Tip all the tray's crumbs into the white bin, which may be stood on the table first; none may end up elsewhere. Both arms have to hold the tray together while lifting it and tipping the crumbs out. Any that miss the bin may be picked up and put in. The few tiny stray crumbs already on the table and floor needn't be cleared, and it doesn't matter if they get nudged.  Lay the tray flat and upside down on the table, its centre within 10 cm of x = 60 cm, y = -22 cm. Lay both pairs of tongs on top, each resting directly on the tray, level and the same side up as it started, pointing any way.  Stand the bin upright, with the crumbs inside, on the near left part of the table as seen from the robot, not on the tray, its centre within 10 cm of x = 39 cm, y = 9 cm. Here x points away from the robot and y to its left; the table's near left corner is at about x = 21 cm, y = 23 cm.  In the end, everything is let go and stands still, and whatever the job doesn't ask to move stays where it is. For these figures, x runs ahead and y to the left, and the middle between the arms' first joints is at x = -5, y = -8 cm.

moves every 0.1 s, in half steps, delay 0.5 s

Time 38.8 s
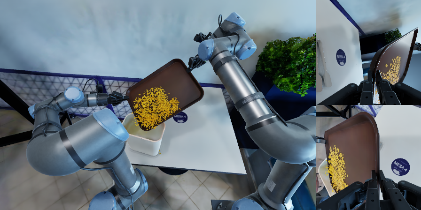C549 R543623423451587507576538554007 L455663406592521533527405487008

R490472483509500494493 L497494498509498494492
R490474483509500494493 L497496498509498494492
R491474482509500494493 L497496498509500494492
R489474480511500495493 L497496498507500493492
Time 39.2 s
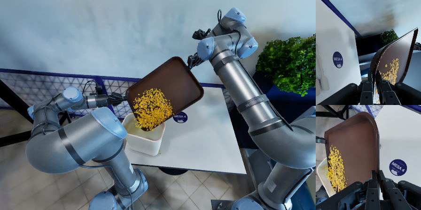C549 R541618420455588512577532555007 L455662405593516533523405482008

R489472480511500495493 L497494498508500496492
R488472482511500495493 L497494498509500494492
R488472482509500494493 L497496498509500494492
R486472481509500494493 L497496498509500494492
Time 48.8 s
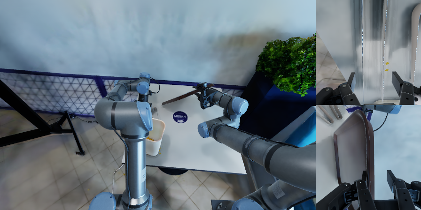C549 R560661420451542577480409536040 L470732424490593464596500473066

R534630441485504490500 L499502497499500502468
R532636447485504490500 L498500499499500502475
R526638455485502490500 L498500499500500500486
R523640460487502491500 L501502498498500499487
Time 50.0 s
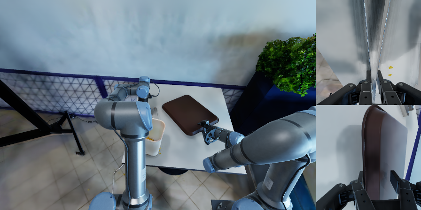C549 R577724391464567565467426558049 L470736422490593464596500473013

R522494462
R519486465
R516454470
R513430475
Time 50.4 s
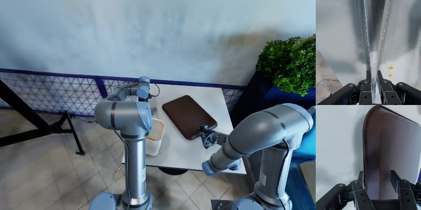C549 R578733388465570563466428561049 L470736422490593465596500472013

R509394484500500500510
R508382488498500499510
R505366493500500500527
R503362495500500500518
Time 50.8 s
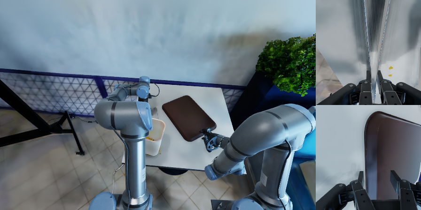C549 R582731382465570562466429561050 L470736422490593465596500472013

R501382496500500500527
R502404497500500500513
R501452498500500500509
R500480500
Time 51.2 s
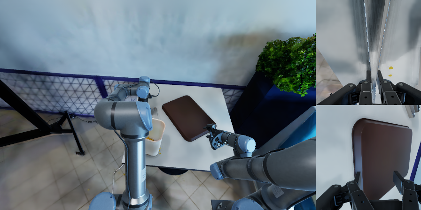C549 R583710379466570562465429561060 L470736422490593465596500472013

hold
hold
hold
hold
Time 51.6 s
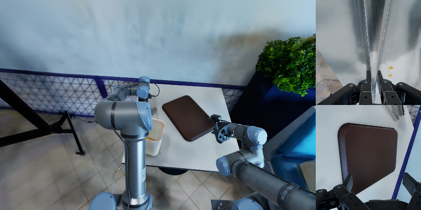C549 R584691379465570562466429561087 L470736422490593465596500472013

L500468500
L500436500
L515404503500496500490
L531398504500492500490
L580426504500482500490
L616456505502476501490
L650486504502468501490
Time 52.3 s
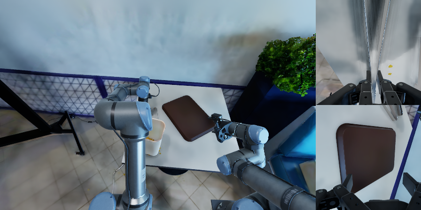C549 R583691379466570562466429561087 L470731422490593464596500472013

L657496504500466500490
L663502503500466500490
L663502503500466500490
L664502501500466500490
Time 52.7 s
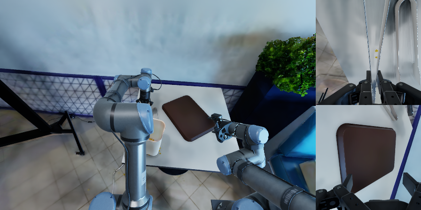C549 R583691379466570562466429561087 L482717422493593463598500482013

L663500503500464500490
L664500501500466500490
L663502503500466500490
L664502501498466499490
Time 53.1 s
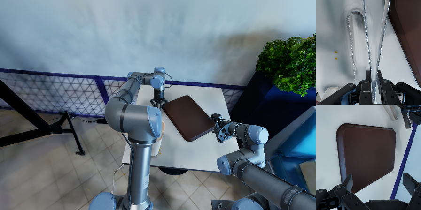C549 R583691379466570562466429561087 L511717423501593462600500503013

L661502502500464500490
L653506501500466500490
L643512501500470500490
L595542503500480500490
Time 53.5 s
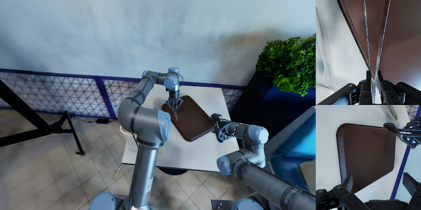C549 R583691379466570562466429561087 L541716423509593464597500525013

L555566501500490500490
L517574500
L508564498
L501538498
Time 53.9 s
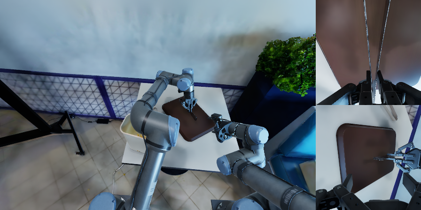C549 R583691379466570562466429561087 L569717423517593466589500545013

L502518501
L502504501500500500540
L502502501500500500540
L500500500500500500540
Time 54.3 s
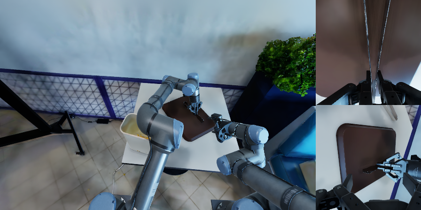C549 R583691379466570562466429561087 L575728423518593467587500549013

L501500498500500500540
L500470500500500500528
L502440501500500500516
L489408502
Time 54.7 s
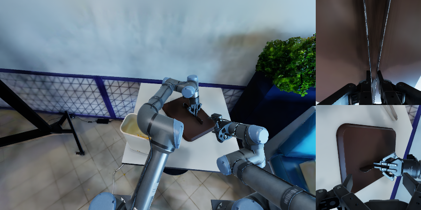C549 R583691379466570562466429561087 L575730423518593467587500549025

L476398503500504500500
L431424501500512500500
L396456503501518498500
L360486498501524498500
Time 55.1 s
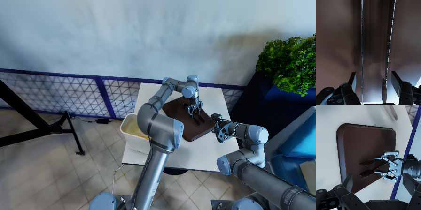C549 R583691379466570562466429561087 L575727423518592466587501549065

L352494500501524498500
L345500500502526501500
L345502500503526499500
L345502500501528498500
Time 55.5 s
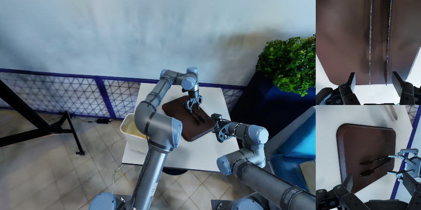C549 R583691379466570562466429561087 L565714423516592465590501543066

L345502500501526498500
L346502501500526500500
L349502498502526501500
L375500499500522500500
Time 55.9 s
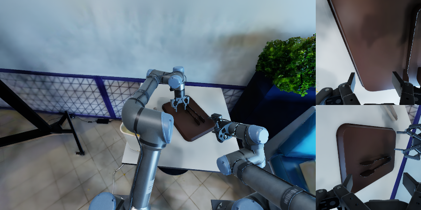C549 R583691379466570562466429561087 L537714422510592463596501528066

L398500500501516498500
L446498501501508498500
L476498500
L499494502
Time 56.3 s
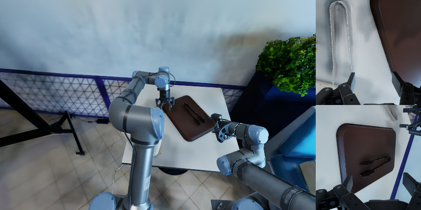C549 R583691379466570562466429561087 L509716422504592462599500511066

L501496503
L501496503
L501496503
hold
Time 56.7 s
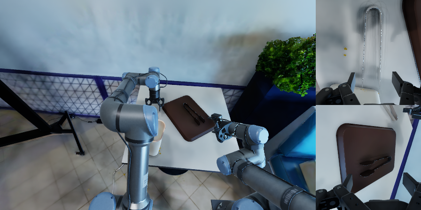C549 R583691379466570562466429561087 L496716422502592462600500504066

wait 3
L500520486
L502542472502502501500
L502564458
L502568458502504501500
L501564464
L500558471
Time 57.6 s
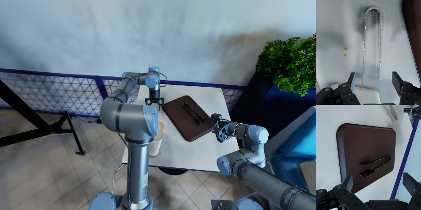C549 R583691379466570562466429561087 L496716422502593462600500504066

L500552476
L501550477
L500532486497500501460
L500516493497500501460
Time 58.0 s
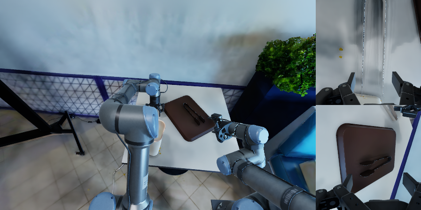C549 R583691379466570562466429561087 L496728414501593463600500502066

L499506497498500499460
L499504497500500500460
L499504497500500500467
L499502497499500502475
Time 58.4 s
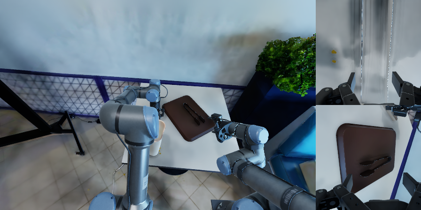C549 R583691379466570562466429561087 L496735411500593463600500502065

L499502497500500500481
L501502498500500500481
L500502500500500500481
hold
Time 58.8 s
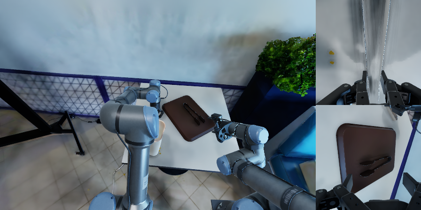C549 R583691379466570562466429561087 L496735411500593463600500502019

hold
hold
hold
L500470500
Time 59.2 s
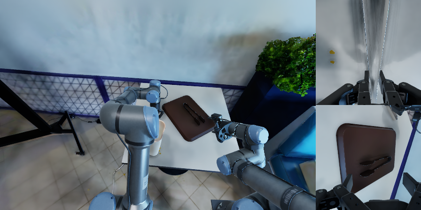C549 R583691379466570562466429561087 L496735411500593463600501502019

L500438500
L513406502500498500490
L529398503501494498490
L575424503501482498490
L611454501501474498490
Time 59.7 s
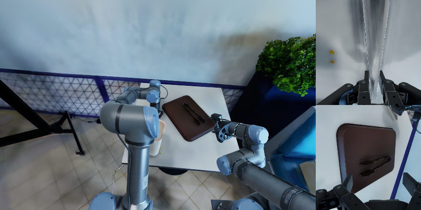C549 R583691379466570562466429561087 L496735410500593462600501502019

L645484501500466500490
L653494501500464500490
L660498501500462500490
L659498502500462500490
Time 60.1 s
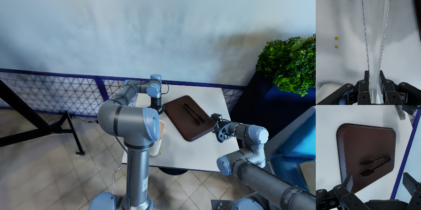C549 R583691379466570562466429561087 L501719411502593462600500506019

L648506500498466499490
L635512501498468499490
L588540500500480500490
L550562501500488500490
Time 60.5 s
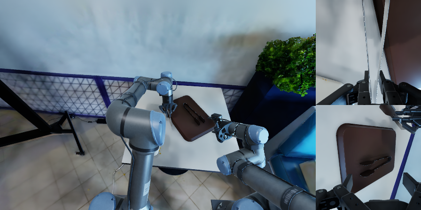C549 R583691379466570562466429561087 L529717411511593464596500529019

L513570499
L507560497
L499534497
L501516498
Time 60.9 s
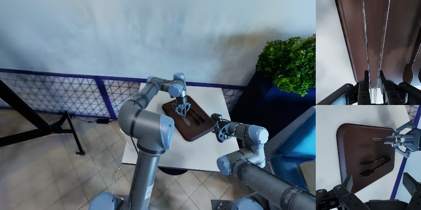C549 R583691379466570562466429561087 L553719411518592466588500547019

L501502498500500500540
L501502498500500500540
L501502498500500500540
L499500497500500500536
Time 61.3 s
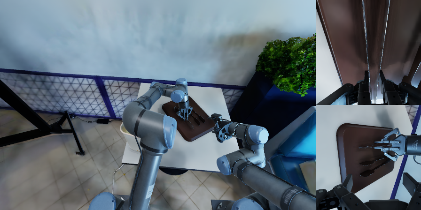C549 R583691379466570562466429561087 L555730411519592467587500549019

L501468498500500500524
L500436500500500500511
L494386498
L487364494
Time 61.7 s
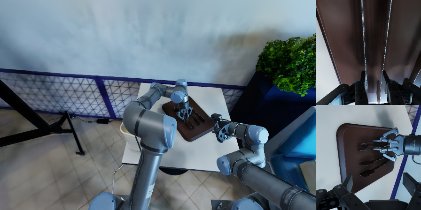C549 R583691379466570562466429561087 L555730411519592467587500549043

L473346486
L463346484
L463368484
L469392486
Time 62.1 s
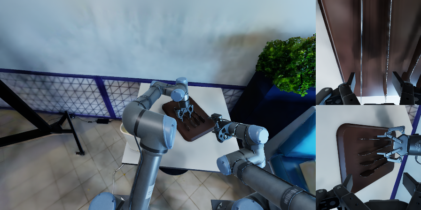C549 R583691379466570562466429561087 L555722411518592466587500549066

L483440493
L491470499
L499494502
L499496502
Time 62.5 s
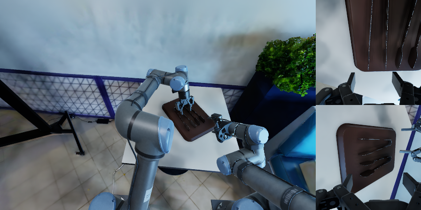C549 R583691379466570562466429561087 L549695408519592466587500549066

L499496502
L499496502
L499496502
hold
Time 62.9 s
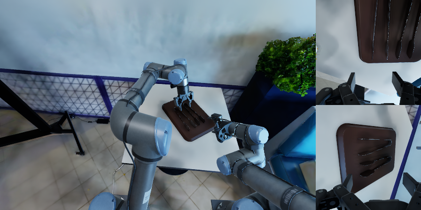C549 R583691379466570562466429561087 L547688407519592467587500549066

hold
hold
hold
hold
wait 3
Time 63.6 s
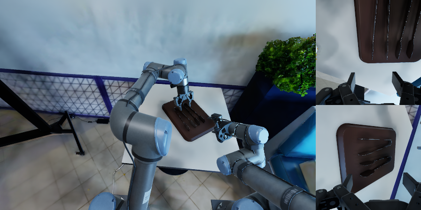C549 R583691379466570562466429561087 L547688407519592467587500549066

hold
hold
hold
hold
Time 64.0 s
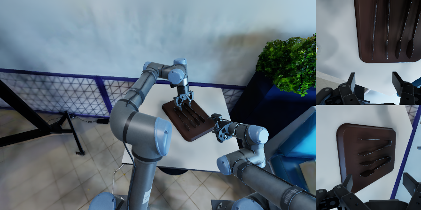C549 R583691379466570562466429561087 L547688407519592467587500549066

hold
hold
hold
hold
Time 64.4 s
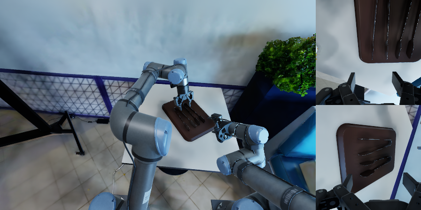C549 R583691379466570562466429561087 L547688407519592467587500549066

done
